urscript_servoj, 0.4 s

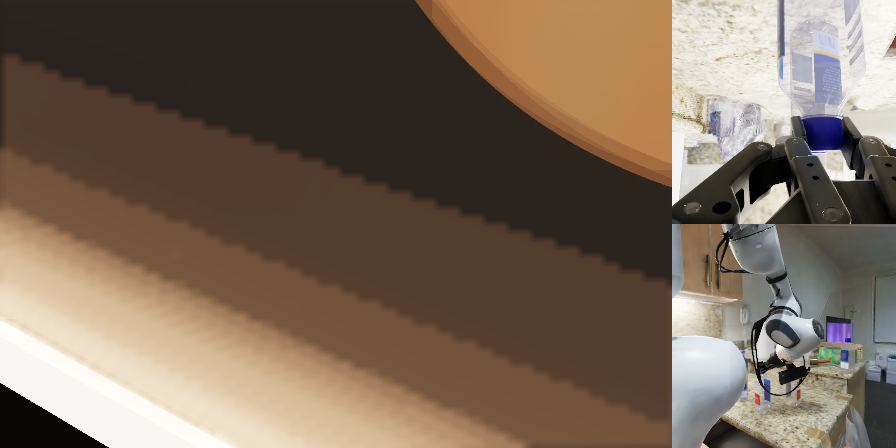R joints 51 -6 -43 -146 79 128 -132, 457 228 171, 15 84 -53, -98 17 0, 30. Camera -23 871 741, 40 -67 -63, -86 -51 0
servoj([0.8846, -0.1035, -0.7506, -2.5463, 1.3709, 2.2319, -2.3010])
rq_move(167)

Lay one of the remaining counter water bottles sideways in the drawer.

servoj([0.8806, -0.0986, -0.7445, -2.5432, 1.3756, 2.2284, -2.3026])
rq_move(255)
